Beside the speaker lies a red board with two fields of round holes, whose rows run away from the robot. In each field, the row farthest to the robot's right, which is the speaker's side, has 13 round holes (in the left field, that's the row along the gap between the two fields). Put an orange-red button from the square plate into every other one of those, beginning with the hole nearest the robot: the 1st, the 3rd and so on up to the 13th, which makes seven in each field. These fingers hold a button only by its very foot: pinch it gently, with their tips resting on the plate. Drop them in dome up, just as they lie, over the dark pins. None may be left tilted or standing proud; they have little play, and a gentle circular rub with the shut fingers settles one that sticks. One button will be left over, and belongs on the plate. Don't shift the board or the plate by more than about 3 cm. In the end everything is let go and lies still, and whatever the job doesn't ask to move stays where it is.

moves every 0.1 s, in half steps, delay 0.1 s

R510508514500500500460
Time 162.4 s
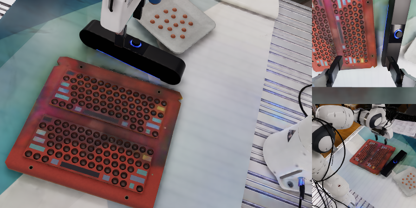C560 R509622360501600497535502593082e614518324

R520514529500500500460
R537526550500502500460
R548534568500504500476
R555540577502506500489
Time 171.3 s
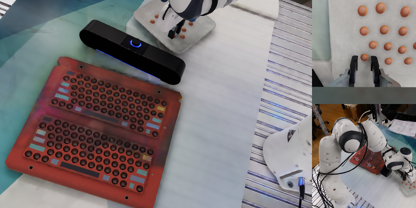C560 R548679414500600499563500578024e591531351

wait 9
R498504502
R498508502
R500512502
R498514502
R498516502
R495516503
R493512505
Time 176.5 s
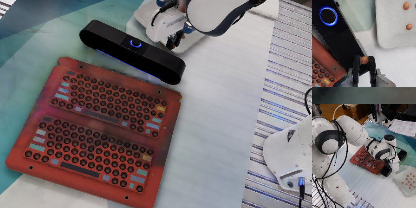C560 R541661383501600499578500562014e609519332

R510476396504514503500
R508478396504512503500
R508480396504512503500
R507492400504512503500
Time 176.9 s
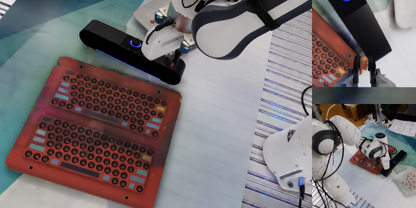C560 R540661367501600499583500556014e613518328

R509502404504512503500
R511524419502508500500
R512536435502506500500
R511536457
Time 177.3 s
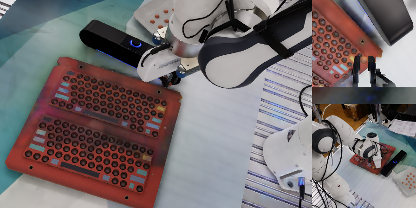C560 R539664354500600499585500552014e612518326

R510540475
R508538485
R505534491
R505530491
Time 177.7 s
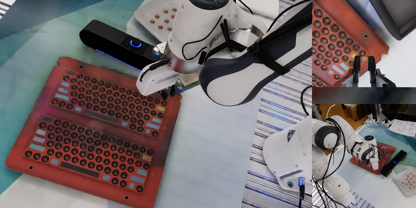C560 R540671351500600500586500551014e607519327

R504524490
R503518492
R503508494
R501504494
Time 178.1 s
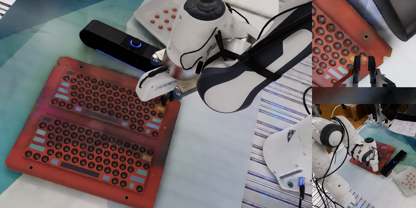C560 R540675350501600500586500551014e602521328

R501500496
R494500497
R490500500
R490500500
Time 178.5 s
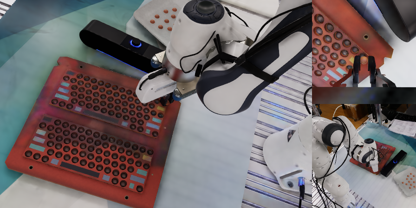C560 R540676350501600500586500551014e600521329

R492498501
R494496499
R496492499
R496492499
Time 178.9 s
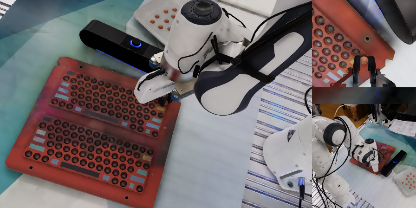C560 R539677351501600500586500551014e599522329

R498492498
R500492498
R502492500
R504492501
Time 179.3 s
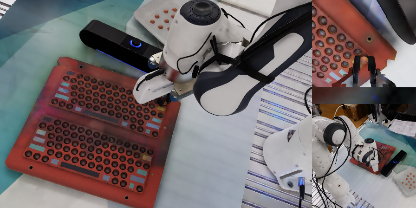C560 R539677350500600500586500551014e599522329

R504494503
R504494503
R506496501
R506496501
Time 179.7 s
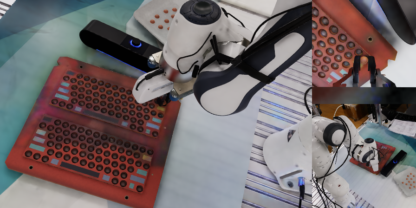C560 R538676350500600500586500551014e600522329

R506498501
R504500501
R504500499
hold
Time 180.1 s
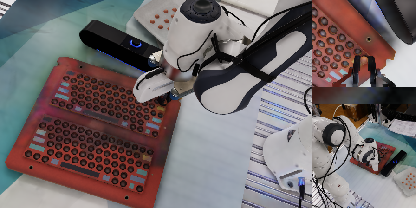C560 R539676351500600500586500551014e600521329

hold
R502506498
R502510500
R500514500
R498518502
R498518502
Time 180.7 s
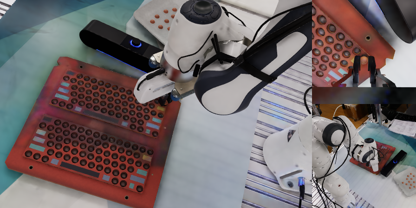C560 R539676350501600500586499551014e600521329

R496518501
R496516501
R493514503
R493514503
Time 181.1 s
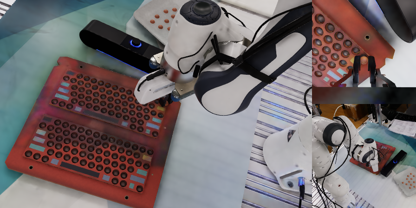C560 R540677350502600500586499551014e599522329

R493514503
R493512503
R493510503
R493506503
R496504501
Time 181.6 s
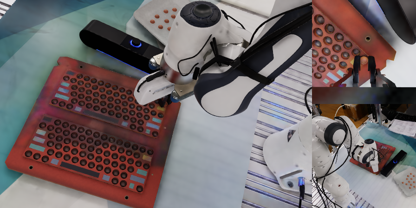C560 R539678350500600500586500551014e598522329

R498498502
R498490502
R498490502
R498490502
R498490502
R498490502
R498490500
R500492500
R500492498
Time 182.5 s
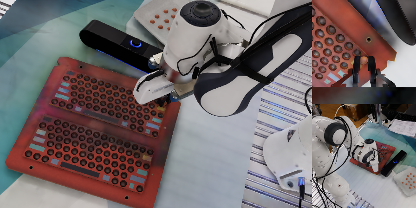C560 R539677350500600500586500551014e599522329

R502494498
R502496498
hold
hold
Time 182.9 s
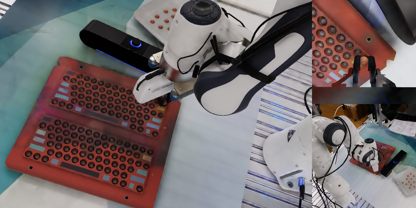C560 R539676350500600500586500551014e599522329

hold
hold
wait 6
R500500500500500500514
R500500500500500500509
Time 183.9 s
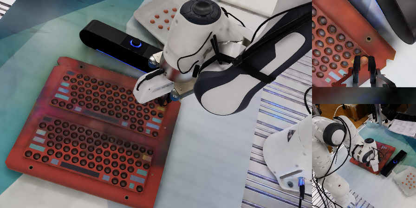C560 R539676350500600500586500551020e600521329

R501470504
R503440507
R505416521
R507402535
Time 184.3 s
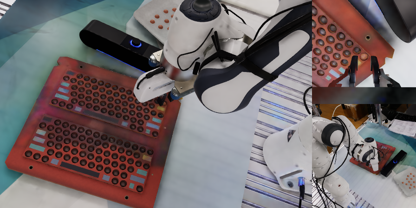C560 R539672351502600500586499551023e605520327

R515408559
R523422574
R529446589
R529466598500494502500
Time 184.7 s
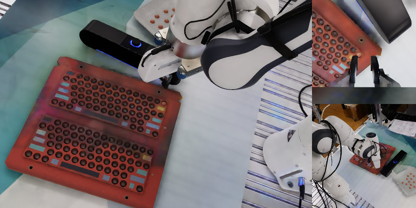C560 R541660359501600500587499550023e616517325

R527484599500494502500
R527494601500494500500
R525498601500494500500
R523502603500494498500
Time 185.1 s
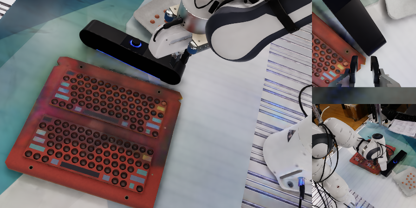C560 R546657373499600500586501550023e619517327

R520506604500494498500
R520508606500494498500
R520510608500494498500
R522510609500494498500
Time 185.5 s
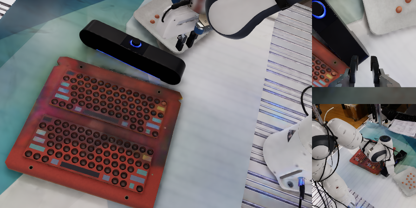C560 R549657387499600500586500551023e617518330

R520512608
R520512608
R518516606
R516522606
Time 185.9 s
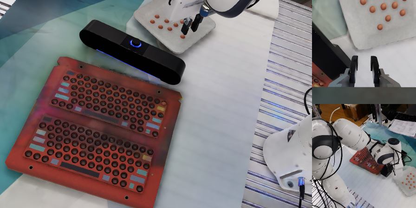C560 R554657402500600501585499552023e613519335

R515538599
R514554595496496499500
R510574580
R506584568
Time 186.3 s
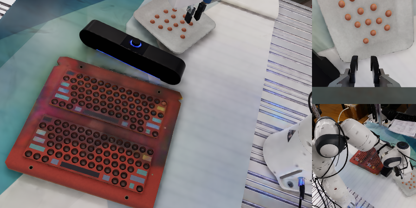C560 R557660413500600500585500553023e607522341

R502576555
R496572542
R491564531
R490558525503496505500
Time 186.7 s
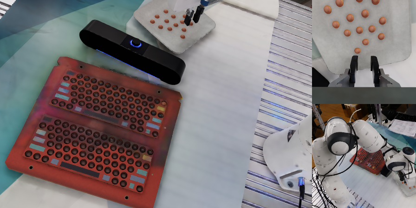C560 R558670418502600498585499553023e600526347

R492550523503498505500
R495544521
R495540521
R495532519
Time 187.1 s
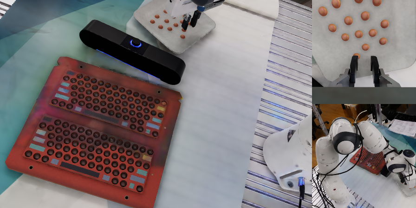C560 R558674419502600499585499553023e596529350

R495528517
R495524517503498505500
R491524519503498505500
R488524524503498505500
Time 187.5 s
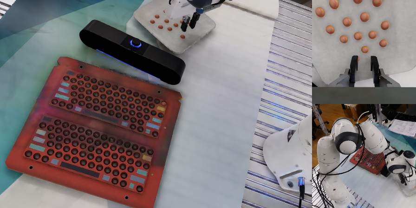C560 R558676419502600499584499554023e595530351

R488524522
R493522521
R495520519
R495518517
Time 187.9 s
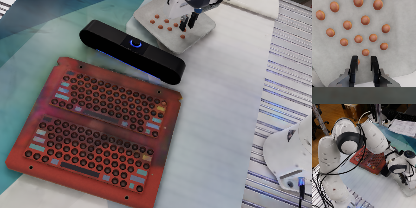C560 R557677420502600499584499554023e594531352

R496518516
R496516514
R498516512
R499512508
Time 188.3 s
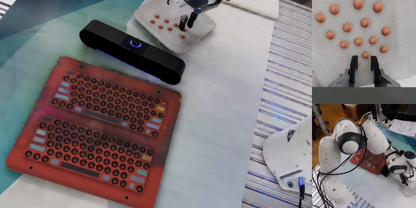C560 R557678422501600500584500554023e593531353

R499506506
hold
hold
R498496498
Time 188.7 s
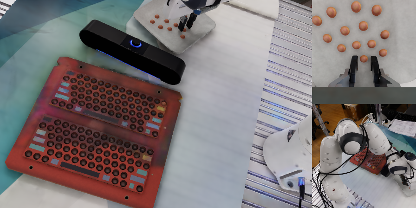C560 R557680423500600500584500554023e593532354

R500496498
R501496496
R501496496
R501496496
R501496496
R501496496
R501496496
R501496496
R501496496
R501498496
R503498496
R503498496
R503500496
R503500496
R503504496
R503508496
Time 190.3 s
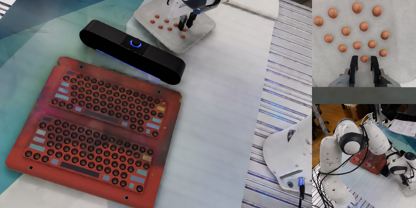C560 R557679423500600500584500554023e593532354

R501510496
R500514498
R500516500
R500518502
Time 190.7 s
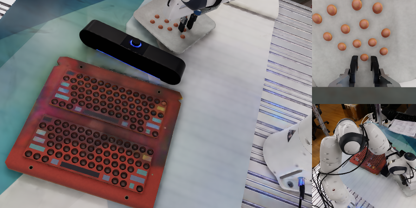C560 R557680421501600499584500554023e593532354

R499516504
R499516508
R498514510
R498514510
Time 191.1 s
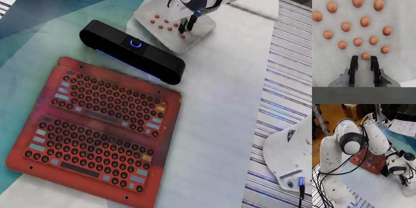C560 R557680421501600499584500554023e593532354

R498514510
R498514510
R499514508
R499512508
R499506506
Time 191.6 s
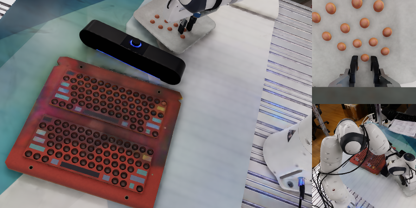C560 R557681421500600500584500554023e592533354

R499506506
R499506506
R500504502500500500487
R500502500500500500487
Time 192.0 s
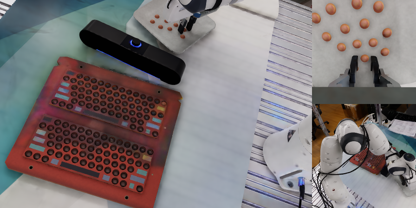C560 R557681422500600500584500554017e592533354

R500502498498500500494
hold
hold
hold
R498502498498500500506
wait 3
R499488496
R499476496
R497446491
R496418487
